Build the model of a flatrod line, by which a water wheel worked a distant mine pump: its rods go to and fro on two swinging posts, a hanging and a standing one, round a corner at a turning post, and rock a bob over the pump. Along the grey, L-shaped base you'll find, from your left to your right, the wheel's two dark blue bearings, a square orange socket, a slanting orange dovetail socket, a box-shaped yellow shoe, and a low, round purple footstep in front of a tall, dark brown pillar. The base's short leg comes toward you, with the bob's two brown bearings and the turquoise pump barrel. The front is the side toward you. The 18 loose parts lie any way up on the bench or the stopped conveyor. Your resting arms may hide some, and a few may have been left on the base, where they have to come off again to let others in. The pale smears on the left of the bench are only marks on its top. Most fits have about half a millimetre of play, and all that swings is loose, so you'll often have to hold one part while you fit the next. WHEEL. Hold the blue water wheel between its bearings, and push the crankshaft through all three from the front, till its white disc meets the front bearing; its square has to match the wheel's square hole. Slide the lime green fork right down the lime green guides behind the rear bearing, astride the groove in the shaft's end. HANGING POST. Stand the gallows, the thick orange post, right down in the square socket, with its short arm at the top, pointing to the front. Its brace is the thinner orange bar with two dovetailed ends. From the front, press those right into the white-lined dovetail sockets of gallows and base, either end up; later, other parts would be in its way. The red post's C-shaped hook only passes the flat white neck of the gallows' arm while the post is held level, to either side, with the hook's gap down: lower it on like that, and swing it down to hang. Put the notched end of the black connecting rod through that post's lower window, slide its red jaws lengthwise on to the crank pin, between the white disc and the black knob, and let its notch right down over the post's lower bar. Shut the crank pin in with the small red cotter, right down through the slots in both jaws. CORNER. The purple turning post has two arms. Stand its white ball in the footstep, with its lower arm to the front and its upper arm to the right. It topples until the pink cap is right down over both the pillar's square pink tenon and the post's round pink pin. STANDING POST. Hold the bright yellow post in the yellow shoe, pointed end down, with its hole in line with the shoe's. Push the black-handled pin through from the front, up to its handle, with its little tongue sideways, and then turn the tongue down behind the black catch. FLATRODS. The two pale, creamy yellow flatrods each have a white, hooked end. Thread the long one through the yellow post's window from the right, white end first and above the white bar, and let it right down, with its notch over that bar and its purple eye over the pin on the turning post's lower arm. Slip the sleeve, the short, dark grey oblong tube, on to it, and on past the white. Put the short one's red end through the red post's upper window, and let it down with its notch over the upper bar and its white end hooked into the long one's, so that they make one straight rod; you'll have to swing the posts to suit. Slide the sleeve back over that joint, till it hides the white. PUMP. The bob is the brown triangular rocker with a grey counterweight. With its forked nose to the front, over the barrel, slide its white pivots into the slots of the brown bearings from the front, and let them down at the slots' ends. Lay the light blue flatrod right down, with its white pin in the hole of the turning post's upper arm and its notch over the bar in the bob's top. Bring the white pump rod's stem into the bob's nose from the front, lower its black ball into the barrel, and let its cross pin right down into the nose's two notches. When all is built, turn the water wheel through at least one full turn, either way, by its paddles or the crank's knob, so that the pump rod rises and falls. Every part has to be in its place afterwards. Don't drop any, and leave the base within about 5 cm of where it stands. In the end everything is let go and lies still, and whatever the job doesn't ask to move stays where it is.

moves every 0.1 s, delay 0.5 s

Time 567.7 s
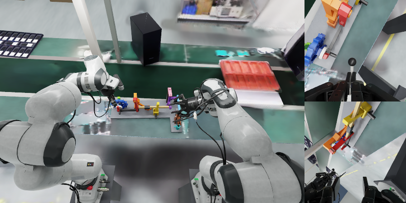C558 R529716373419558510532558425045e572618263 L446728384521596482547474416005e416615288

L590499503461472507495
L590502504461475511495
L589504504461478513495
L584508505463482515495
L580511506465485516495
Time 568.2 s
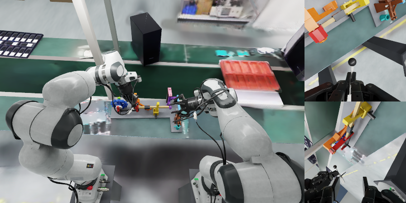C558 R529716373419558510532558425045e572618263 L474726381531588464577454456005e419617302

L563510506472489512495
L549508506478493508495
L530500505486496503495
L518492504491498500495
L511487502495499498495
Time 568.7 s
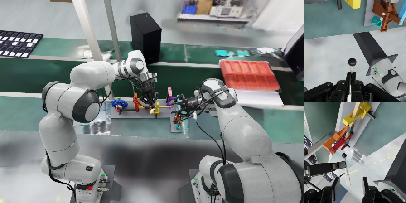C558 R529716373419558510532558425045e572618263 L506729380532570437593465509005e427630331

L508485499496499497495
L507487497497500497495
L507488496496500497495
L506491497497500497495
L504495498
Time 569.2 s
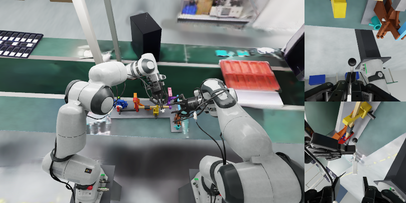C558 R529716373419558510532558425045e572618263 L519736383530560426595480522005e434646346

L502499499
hold
L500502501
L500502501
hold
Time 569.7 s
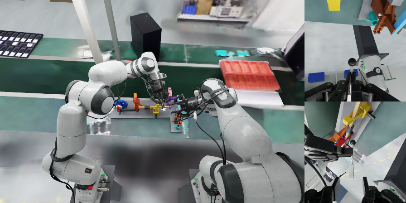C558 R529716373419558510532558425045e572618263 L521732382532558425595479523005e434646346

hold
hold
hold
hold
hold
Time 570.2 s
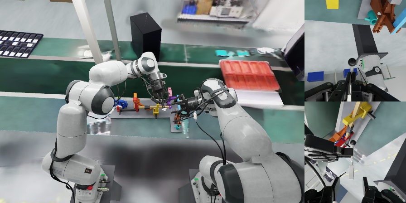C558 R529716373419558510532558425045e572618263 L521732382532557424595479524005e435646346

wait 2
R494504501499501500500
R488507502498501499500
R479514504498502499500
R471520507
R470520509
R473520509
R481515509498502503500
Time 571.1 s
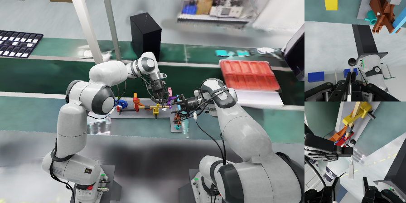C558 R529717373419558510533558425045e572618263 L521732382532557424595478523005e435646346

R488510510498502503500
R491507511499502503500
R492504511500502503500
R492503511500501503500
R492503511500501503500
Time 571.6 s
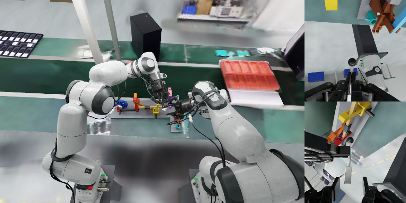C558 R521721372421561509534556425045e571618264 L521732382532557424595478523005e435646346

R492503510
R494503507
R497503505500499501460
R499502502500499501460
R501500501501500500460
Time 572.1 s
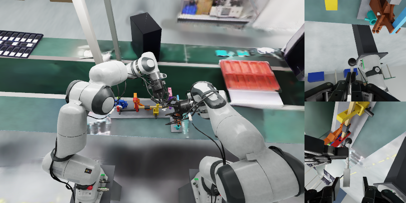C558 R520723373421560510533556424045e571617266 L521732382532557424595478523005e435646346

R501499499501500500472
R501498498501500500487
R501498498501500500487
R501498498501500500488
R501498498
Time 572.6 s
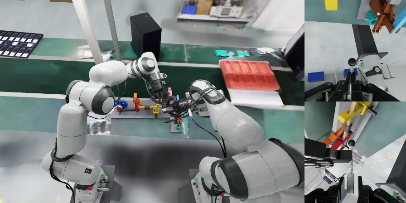C558 R518724375420559509532556423020e573616270 L521732382532557424595478523005e435646346

R501498498
R501498498
R501498498
R501498498
R501498498
R501498498
R501498498
R501498498
R501498499
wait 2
L498501501
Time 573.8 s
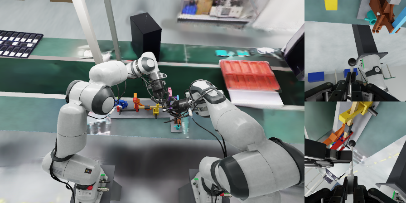C558 R518724375419558509532556424012e573616271 L521732382532557424595478523005e435646346

L498501501
L498501501
L498501501
L498501501
L498501501501500501514
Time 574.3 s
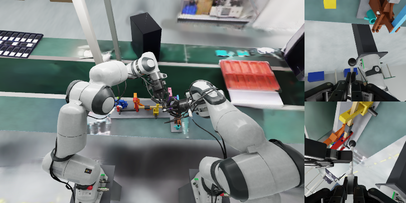C558 R519724375420559510532557424012e573617270 L522732382532556424595478523005e435646346

L498501501501499501514
L498501501501500501514
L499501500501500501505
R500504499
R500505499 L501500498
R500505499 L502499498
R500505499 L502499498
R500505499 L502499498
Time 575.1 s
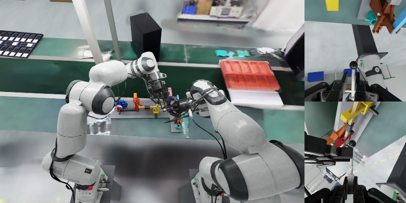C558 R519722375419558510532557424012e573617269 L521732383532557424595478524019e435646346

R499504500
R499503501
R499502501
R500502502
R500502502
R501502502
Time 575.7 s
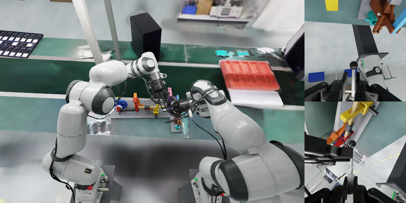C558 R519723375419558510532557424012e573617269 L521732382532557424595478523019e435646346

R501502502
R501502502
R500501502 L498498503
R500501502 L497496506
R499500502 L495492512
R499499502 L493489517
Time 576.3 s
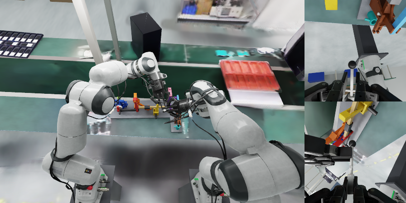C558 R519723374419558510532557424012e573617269 L521732382532557424595478523019e435646346

R499498502 L489483520499500499514
R499498502 L486479521499500498514
R507500498 L472479506503498493514
R507501498 L474484499504498493500
R514503494 L461483481508497488500
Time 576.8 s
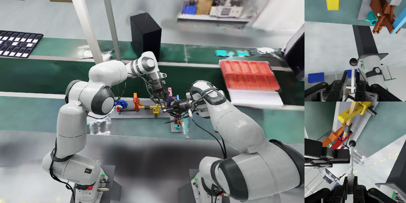C558 R519724374420559510532556424012e573617269 L521731383532558425595478523019e434645346

R525512485493502501490 L448486472516494483500
R523511484493502501490 L454490473514494484500
R529517477487504503490 L438492469520491483500
R536528469478507506490 L427499473528489483500
R544540463469511508490 L416505477535487484500
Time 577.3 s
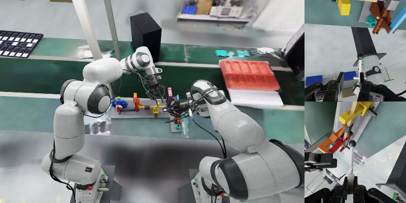C558 R520724375420559510531556424012e573617270 L514726388535560428594474524033e430641343

R547550462464513510490 L408512482538487490500
R546555464461515512490 L406516487540488495500
R538552471467512511490 L412522495537491502500
R531547478473509510490 L418527503534493506500
R521538492483504508490 L433529509526496506500
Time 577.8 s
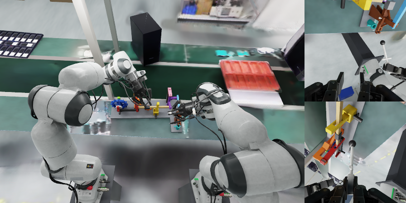C558 R530730371420559508524545414012e575616273 L493725381551568447585452522033e420623319

R515532505490501505490 L445529515519498505500
R508523514496499502490 L454538523511499502500
R504517517 L457548532506500499500
R501510510500497500490 L470559539502501496500
R501505502500497500490 L481569545500501495500
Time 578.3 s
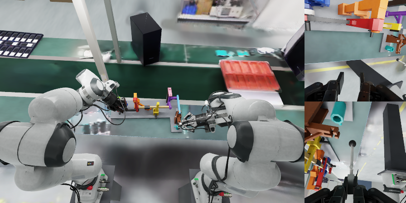C558 R546748361416554502504510401012e585616291 L459735378554583487584447509033e416615286

R500502496500496500490 L496562543499501495500
R500501492501496499490 L506550540499501495500
R500501492501497499490 L509530533499501496500
R500501492501497499490 L510514527500501496500
R500500492 L510503521502500496500
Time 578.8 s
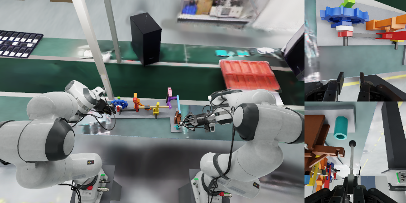C558 R549757367413549501500501400012e595620307 L436752382546589504589454502033e415615291

R500500494 L509498517502500496500
R500499495 L509498515502500496500
R500499496 L509498514502500497500
R501499497 L508499512501501497500
R501499497 L507501508
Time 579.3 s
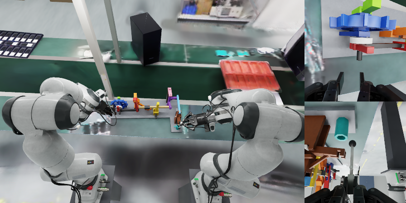C558 R549757367413550499502501400012e596620308 L434768389547588501588453504033e412619313

R501498498 L504503504
R500498499 L502503501
R500497499 L500502500
R500497500
R500497500 L499498499
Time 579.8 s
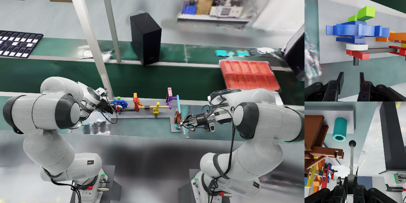C558 R549758366413550498503501400012e595620308 L436767393549587503587451502033e412620314

R499498500 L498498499
R499498500 L498498499
L498498499
L499498499
L499498499
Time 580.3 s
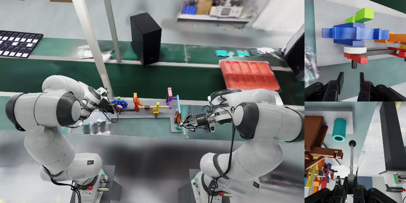C558 R549758366413550498503502400012e595620308 L437768393550587502587450502033e412621316

L500498499
L500498499
R499500504 L500498499
R499500508 L500498499
R499500511 L500498499
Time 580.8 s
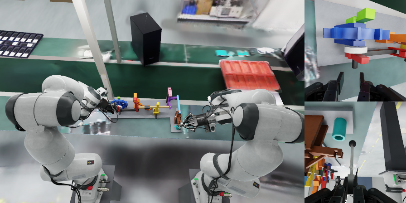C558 R549757366414550498503502400012e595620307 L436768394550587502586450502033e411621316

R499500515 L500498499
R499500514 L500498499
R499501512 L500498498
R498502510 L500499498
R498503509 L500500498
R498503508 L499500498
R499503507 L499501497
R499504506 L499501497
R499505504 L499500498
R499505502
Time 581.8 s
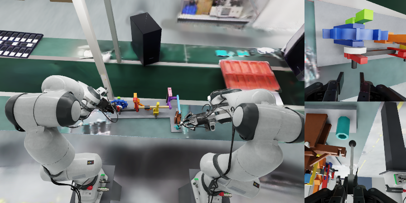C558 R549756367414550498504503400012e595620307 L437767394550586502586450502033e411620316

R500504501
R501502500
hold
hold
hold
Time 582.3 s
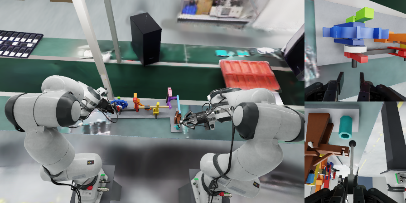C558 R549756369413550498503502400012e595620308 L436767393550586502586450502033e411620316

hold
hold
hold
hold
hold
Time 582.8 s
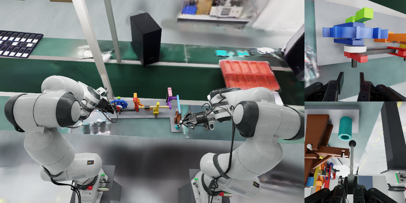C558 R549757369413549498503501400012e596621310 L436767393550586502586450502033e412620315

hold
R501499500
R501499502
R501498504
R500498505
R500499506
R500499506
R500500507
R500500507
R500501507
R499501507
R499502505
R499503504
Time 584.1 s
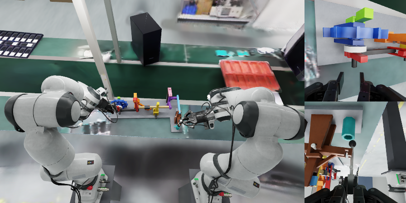C558 R549757371413550499503502400012e596621310 L436767393550586502586450502033e412620315

R499503503497500501490
R499503502497500501490
R499503502497500501490
R499503502497500501490
R499504501
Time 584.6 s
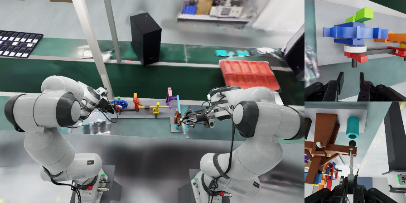C558 R549756373414550499503504400012e596621310 L436767393550587502587450502033e412620315

R499504501
R499503500
R499502500
hold
hold
hold
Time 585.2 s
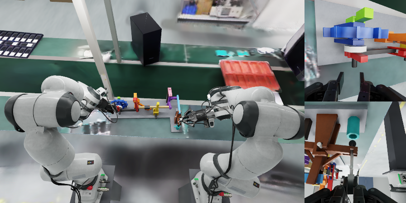C558 R549756373414550499503502400012e596621311 L436767393550587502587450502033e412620315

hold
R500498499
R500498499
R500498499
R500498499
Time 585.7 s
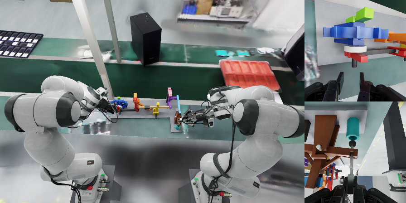C558 R549758374413550498503501400012e597622313 L436767393550587502587450502033e412620315

R500498499
R500500499
R500503499
R500505499
R501507499
R501509499
R501511499
R501513500
R501514500
R501515501
R501515502
R501515503
R501516503
R501516502
R501517501
R501518500
